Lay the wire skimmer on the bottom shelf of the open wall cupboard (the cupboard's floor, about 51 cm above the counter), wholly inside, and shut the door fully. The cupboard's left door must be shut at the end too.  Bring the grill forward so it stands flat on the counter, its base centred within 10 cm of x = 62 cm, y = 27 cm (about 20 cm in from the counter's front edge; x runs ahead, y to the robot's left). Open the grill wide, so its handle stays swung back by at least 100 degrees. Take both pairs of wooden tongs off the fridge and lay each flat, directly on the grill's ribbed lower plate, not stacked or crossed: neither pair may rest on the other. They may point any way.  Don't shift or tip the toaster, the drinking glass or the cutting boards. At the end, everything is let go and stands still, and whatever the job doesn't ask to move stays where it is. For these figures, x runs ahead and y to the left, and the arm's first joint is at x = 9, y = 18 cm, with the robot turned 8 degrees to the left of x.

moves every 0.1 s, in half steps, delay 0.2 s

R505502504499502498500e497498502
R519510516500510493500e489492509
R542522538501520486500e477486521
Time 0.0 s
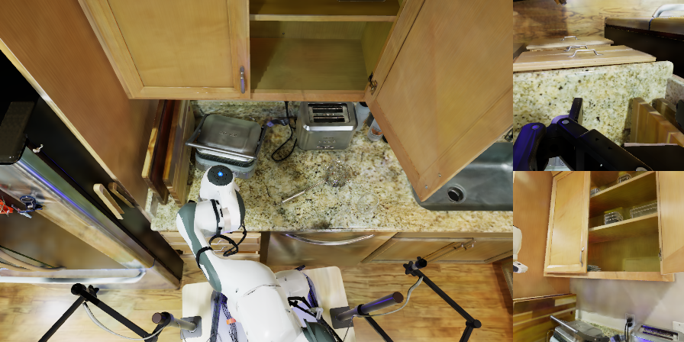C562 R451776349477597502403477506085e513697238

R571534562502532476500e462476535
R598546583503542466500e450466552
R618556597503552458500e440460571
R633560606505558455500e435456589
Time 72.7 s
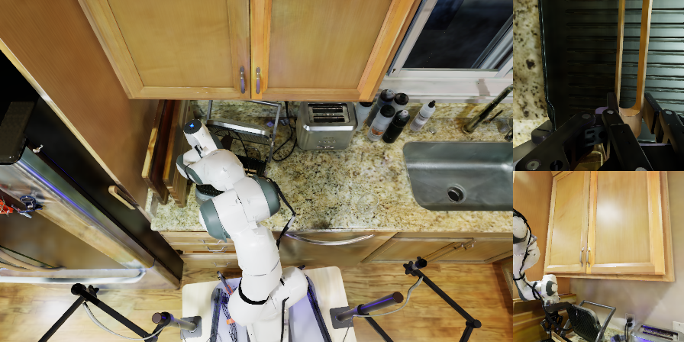C562 R451827428513599509476512404025e485702329

R496524512
R496516512
R496512512
R496510509504500500526
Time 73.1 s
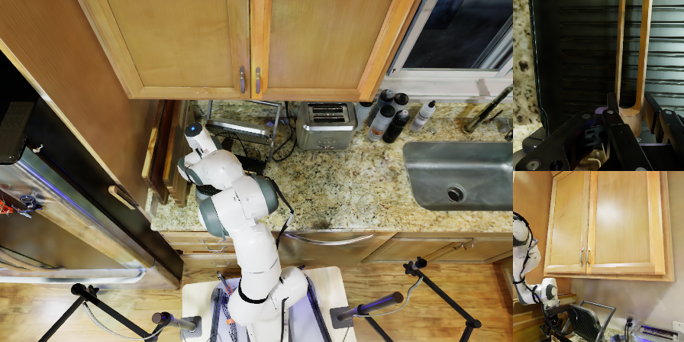C562 R451830429512599509476512404025e484703330

R498508504503500501526
R498506501502500499526
R500502500500500500519
R500472496500502500510
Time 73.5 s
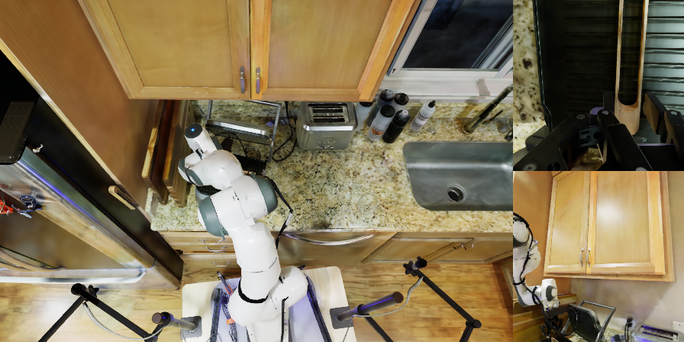C562 R450831430512599511476514404041e483704331

R501442490
R498420478498512508500
R498406462496520512500
R498408436492536521500
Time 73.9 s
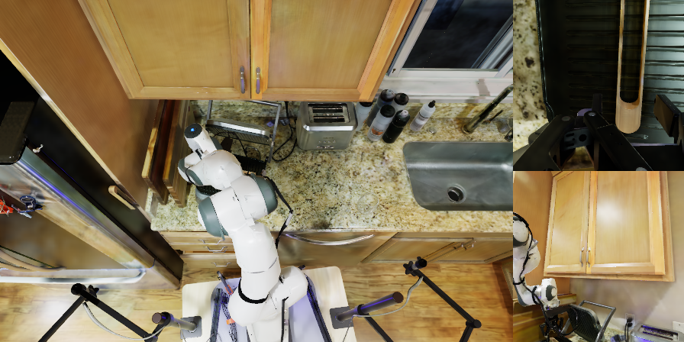C562 R449826431511599513473515405051e485701328

R497414418489546528500
R495414395486560539500
R496410383485570544500
R497404376482576548500
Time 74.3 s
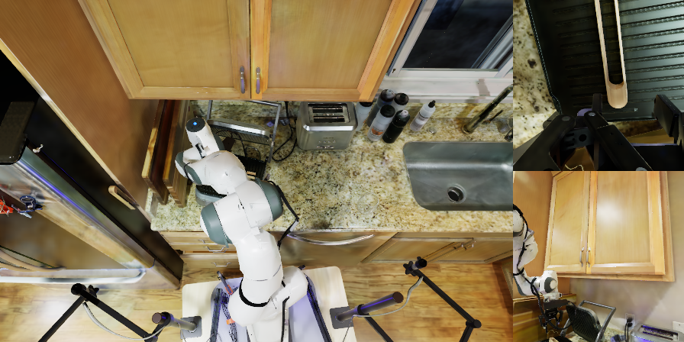C562 R447814423498600509449507414051e489695319

R495400372482580551500
R489400374477578551500
R483404377472578550500
R474410385465574550500
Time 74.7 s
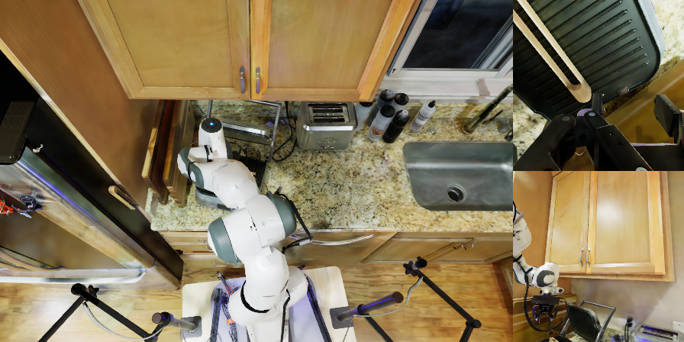C562 R444802409476597505420483443051e496688305

R468416390458570551500
R460422403451564551500
R456426412447558551500e519492432
R449430421444554550500e513494445
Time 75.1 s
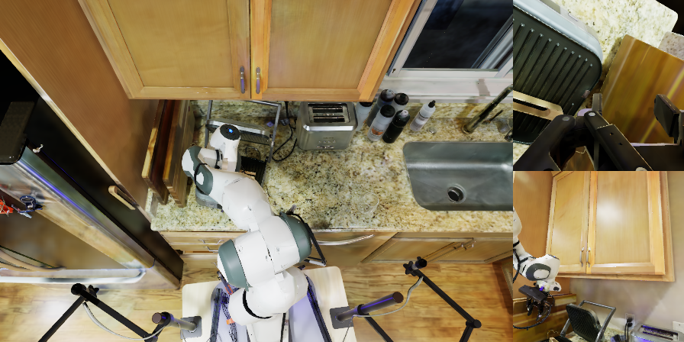C562 R440792397456590501413457477051e501685293

R447432429444552550500
R442432432442550551500
R440430431443548553500
R436428434441546553500
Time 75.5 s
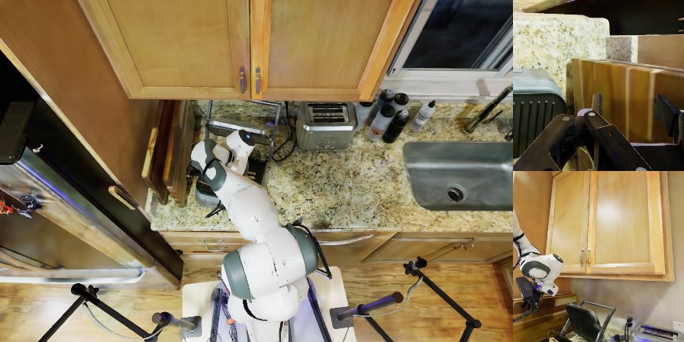C562 R431783386431572493428434522051e504684287

R436428434439546554500
R432426438436542553500
R427428441434540554500
R417428445432534553500
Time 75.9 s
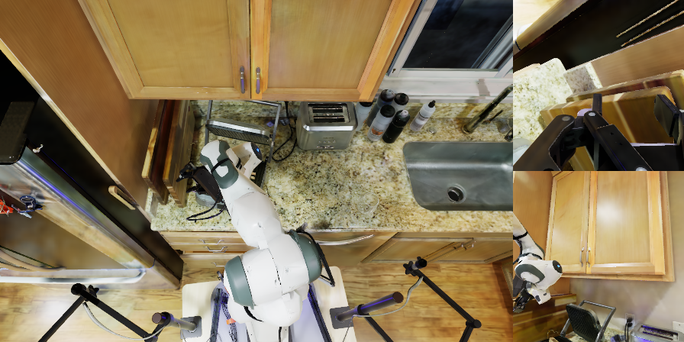C562 R423777379416553493452432555051e505684284

R412430448430530554500
R406434454428526555500
R403436461427522556500
R403444468430516554500
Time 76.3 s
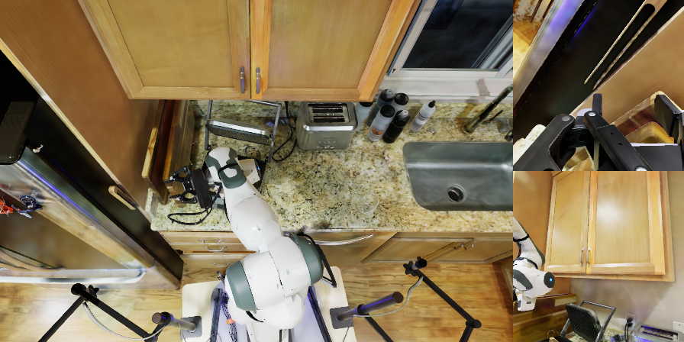C562 R411770372404528495481449584051e505684283

R404450477431514552500
R418458484443510544500
R431462491453508538500
R454468498472504527500
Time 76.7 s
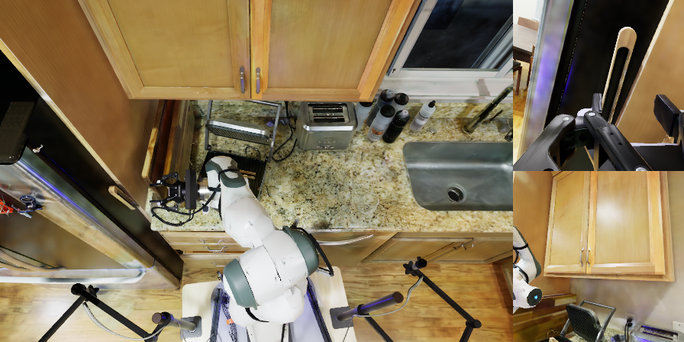C562 R396765367400501499499482598051e502684287

R473470502485502518500
R485468507494502513500
R488466507498502513500
R490466506500502512500
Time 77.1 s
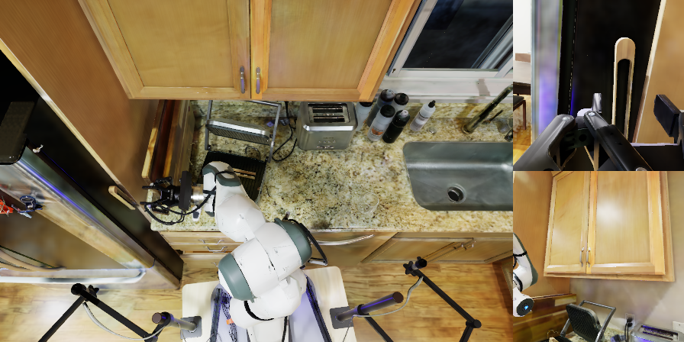C562 R393765366400496500501492600051e500684290

R489468505502500511500
R490474503502500508500
R494482506
R499488505
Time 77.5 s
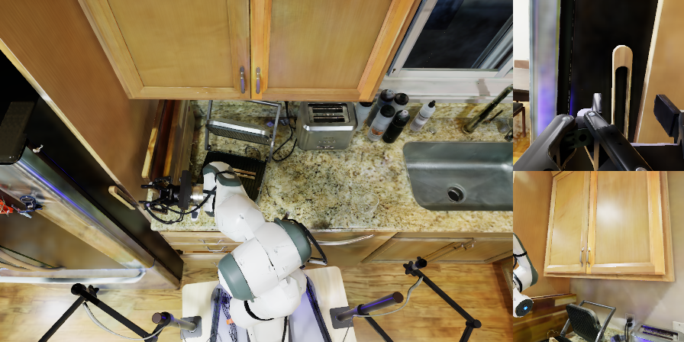C562 R392762366400492500501492600051e500684290

R501496506
R503500505
hold
hold
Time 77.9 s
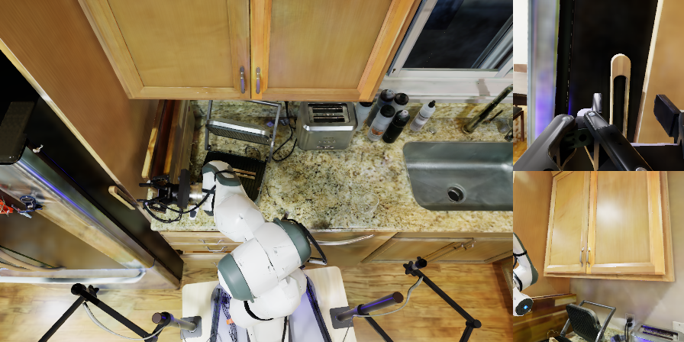C562 R392761367400491501501492600051e500684290

hold
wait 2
R476498498
R452494499
R428490501
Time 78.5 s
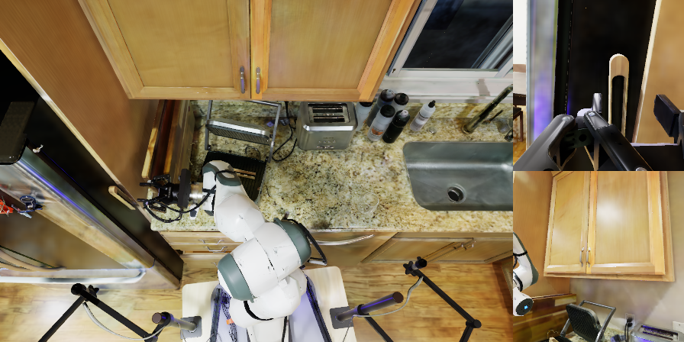C562 R392761367400491501501491600051e500684290

R415494503
R416498504
R420502504
R433506506
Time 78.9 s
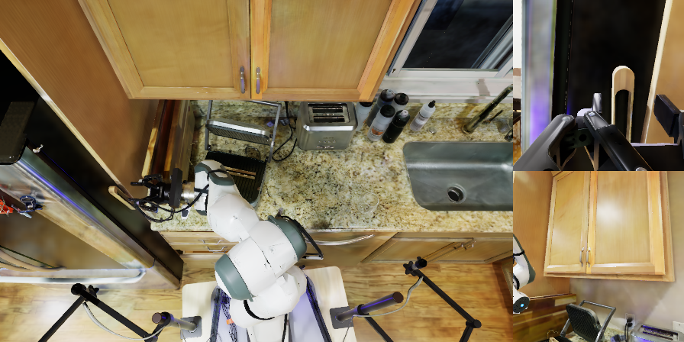C562 R382758366401489500501492600051e497685292

R441508508
R460510508
R475510508
R485510507501504495500
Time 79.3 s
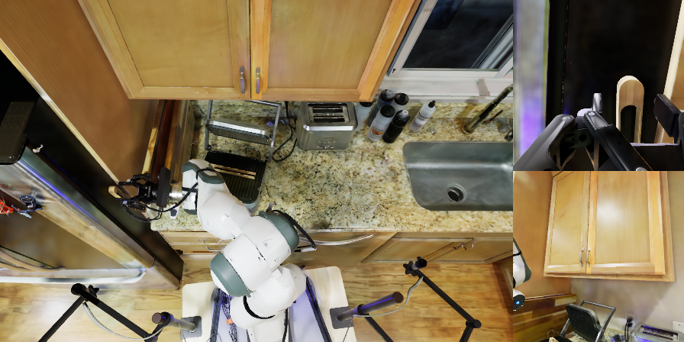C562 R374757366401489499500492600051e494685294

R490510506501504495500
R492508502
R491508501
R493506500501502497460
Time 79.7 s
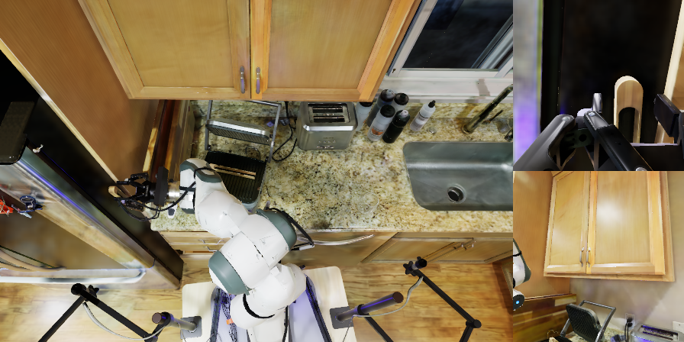C562 R373758367400490500501492600051e494686295

R496504500501502497460
R499502503502500499460
R502500503500500500461
R502500503500500500470
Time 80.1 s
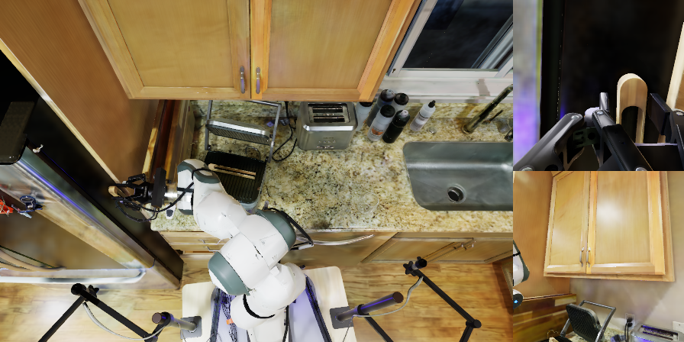C562 R372758366400492501501491600030e493686295

R501500502500500500475
R531502500500500500475
R558502500500500500475
R594516501499498487490
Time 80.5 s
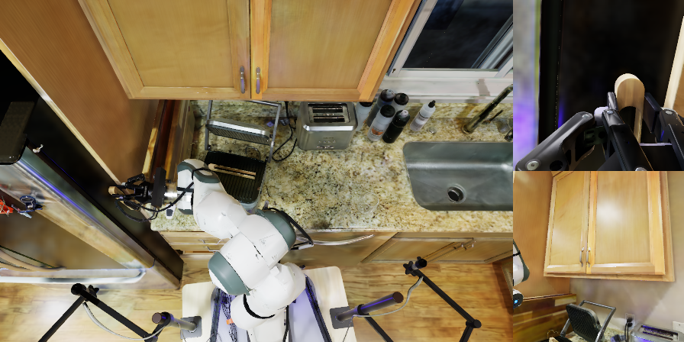C562 R373758367400492502502491600025e494685295

R623524495500496477490
R651536497498496459490
R666548500496496444490
R670558499494498433490
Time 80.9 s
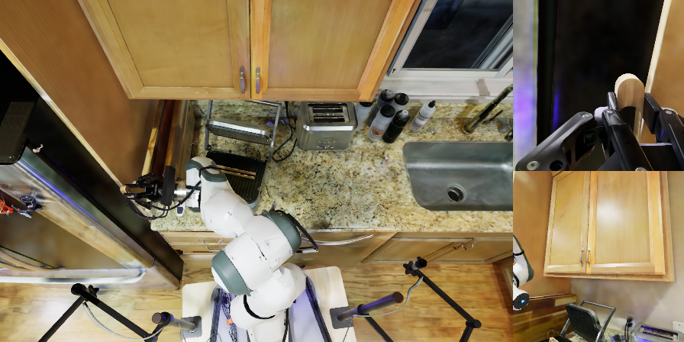C562 R388766371400507500500490599025e499685291

R669564500494502429490
R657570505492506425490
R648576508491510424490
R633582515489516425490
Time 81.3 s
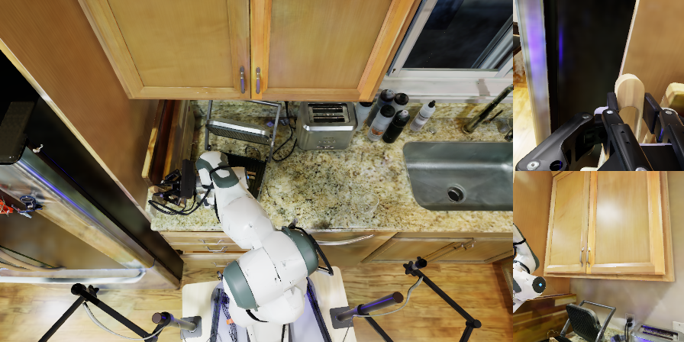C562 R412777375410543500496491600025e504684283

R620586520489522425490
R606590524488526426490
R597592528488530426490
R588594537489532427490
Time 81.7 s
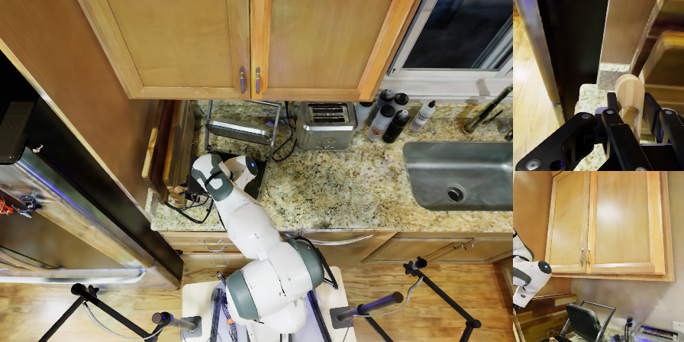C562 R427787380429571505502495600025e505684279

R585598547490532429490
R574604567488530435490
R561606589489528439490
R542604611488522449490
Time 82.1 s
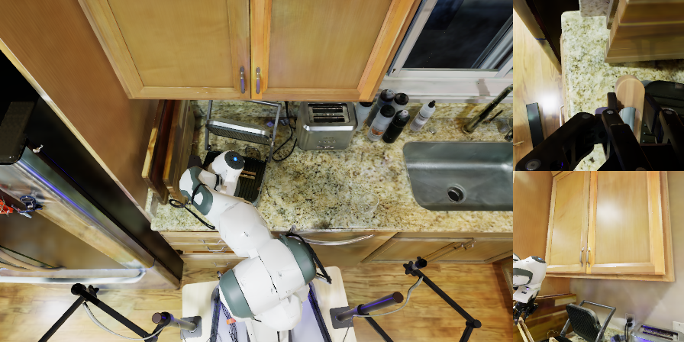C562 R442802388466593511516494598025e500685287

R528604626487518456490
R512592617488514470490
R505578605489510478490
R501552567490508487490
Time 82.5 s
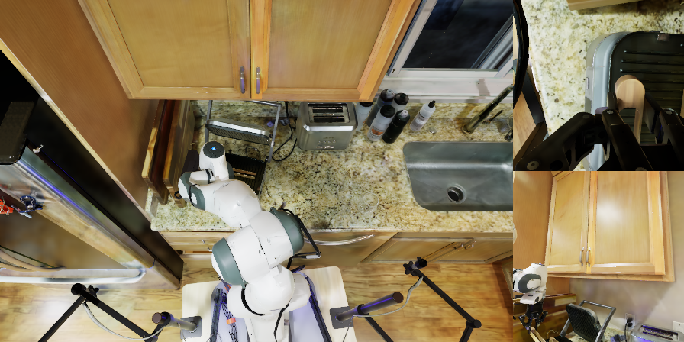C562 R446815404488599510522493597025e496688304

R506528536492506491490
R510510513493504492490
R513498499494504494490
R516496492494504494490
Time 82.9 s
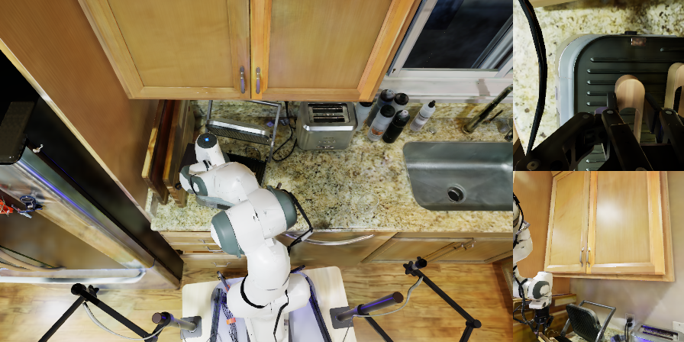C562 R444820412490599509523493597025e494692316

R517498490494504494490
R515498491495502496490
R512498493
R506496494
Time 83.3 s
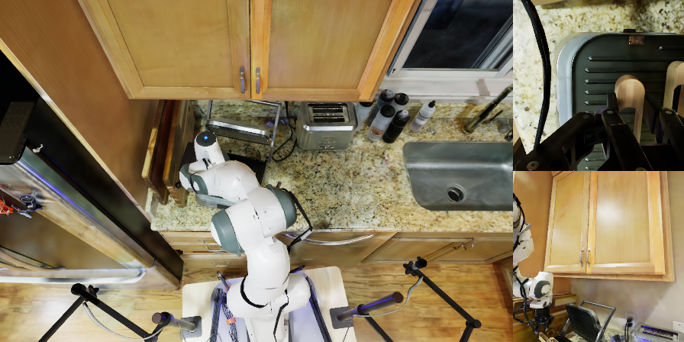C562 R446820411492599507524495597025e494692317

R501496495
R498496497
R498496497
hold
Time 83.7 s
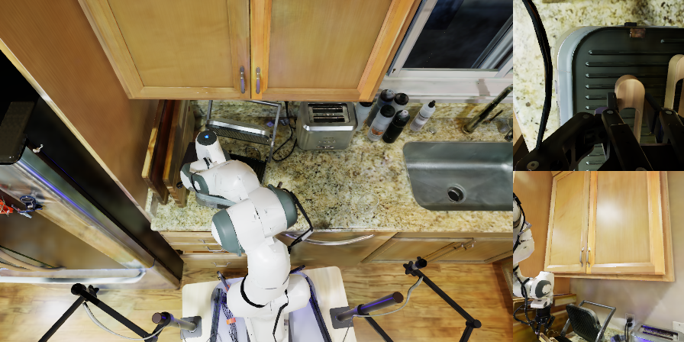C562 R447820411492600506524496597025e495692317

hold
hold
hold
hold
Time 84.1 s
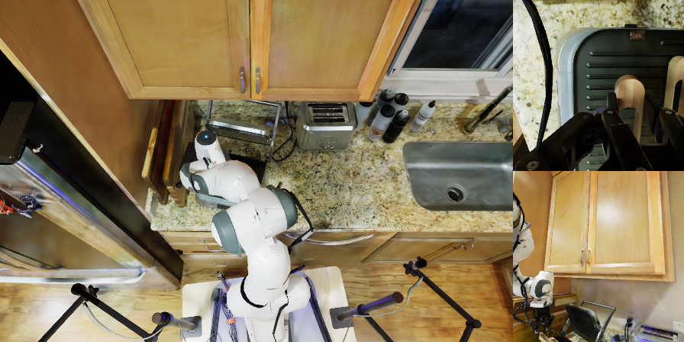C562 R446820411492600506524496597025e495692316

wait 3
R501518497
R502534499
R500548500
R497556507
R496556512
R495550515
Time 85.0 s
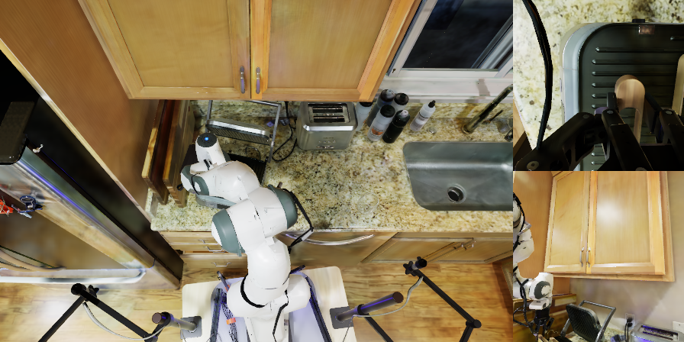C562 R447824409493600505524497597025e495693317

R494536518
R497524518
R497516518
R497512518
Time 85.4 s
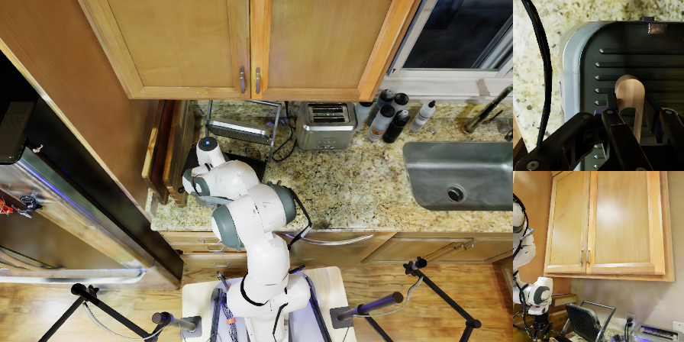C562 R447829408493600505524497597025e494694320

R494510518504502500526
R494510518504502500526
R495510515504500500526
R492508510503500501519
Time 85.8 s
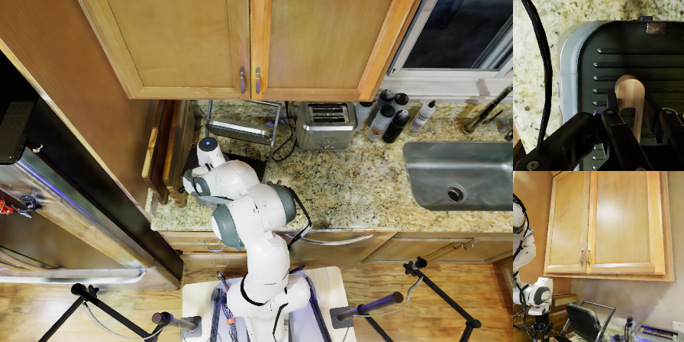C562 R447829409493600506525496597036e494695321

R494476501500500500510
R497442495
R507408477
R519382454
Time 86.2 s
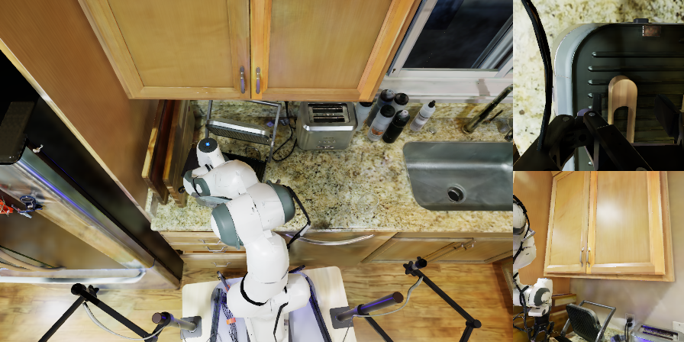C562 R446829411493599508524494597051e494694320

R531366425
R541360402
R544378396
R542398400
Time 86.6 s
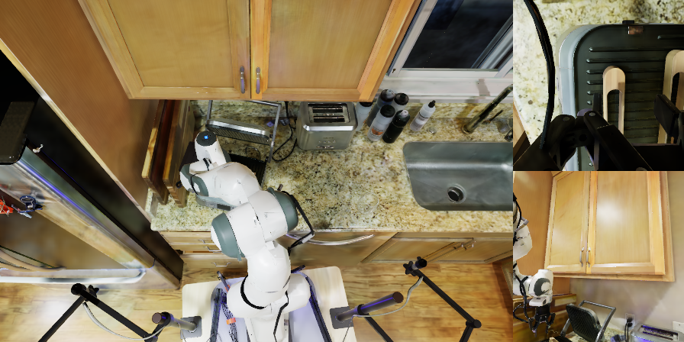C562 R449810407493599508527494596051e496689307

R532436422
R524468443
R514490458497494502500
R511500468495494503500
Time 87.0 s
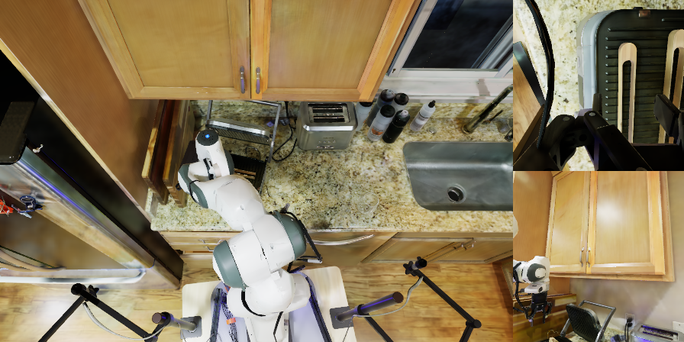C562 R453800399494599509527493596051e498685294

R508500474495496503500
R507498477497496502500
R507494481
R508492486
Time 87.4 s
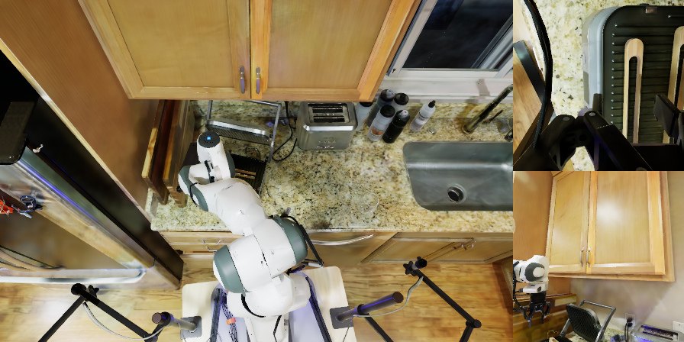C562 R453801397493599508525494597051e498685292

R506494491
R505496497
hold
hold
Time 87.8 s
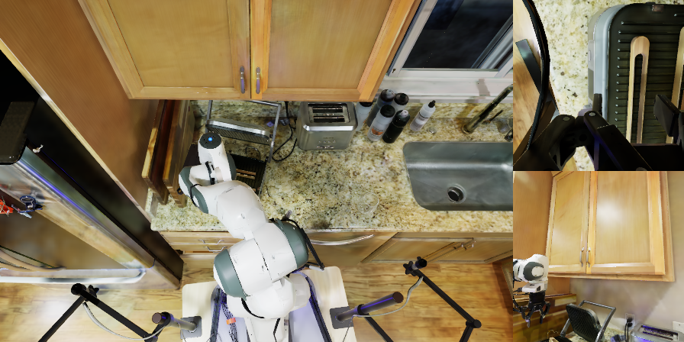C562 R454800395493599507525495597051e498684290

R497504502
R497502502
R497502502
R497502502
R497502502
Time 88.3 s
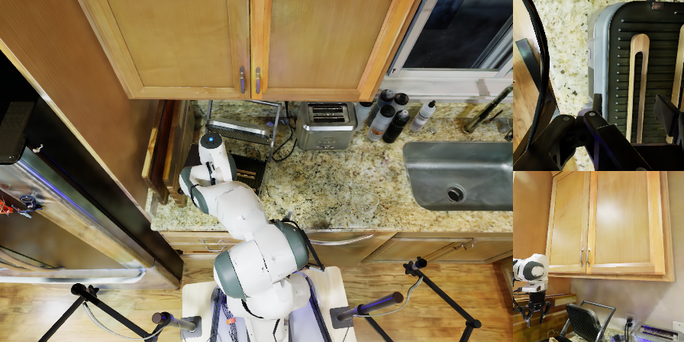C562 R454800395493599507525495597051e498684290

R497502502
R498502504
R498502504
R498502504
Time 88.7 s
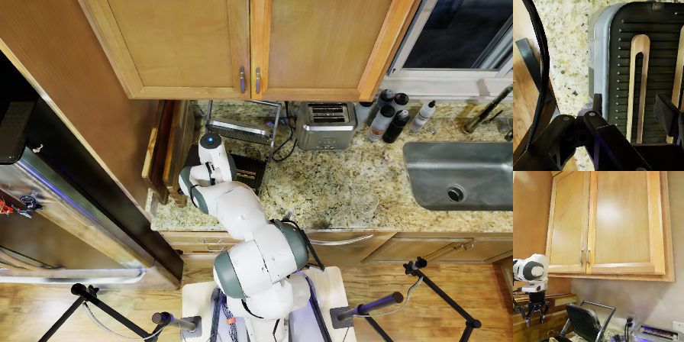C562 R454800395493600507524495597051e498684290

R498502504
R498502504
R498500504
R498498504
R498498504
R498498504
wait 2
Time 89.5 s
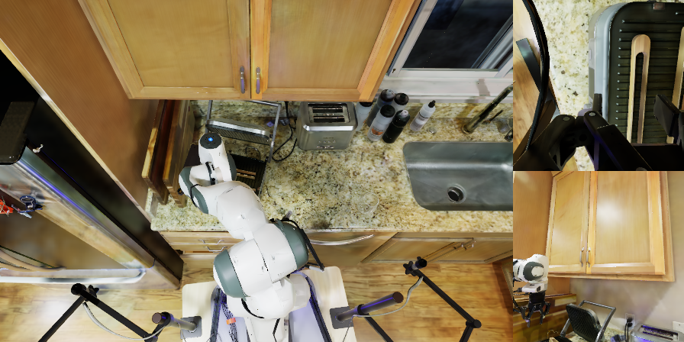C562 R454800395493600507524495597051e498684290

hold
hold
hold
hold
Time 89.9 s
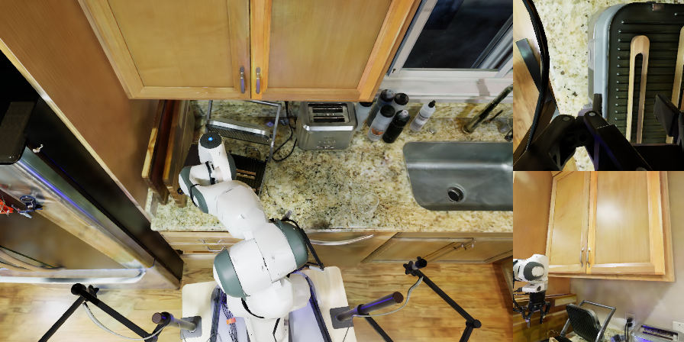C562 R454800395493600507524495597051e498684290

done
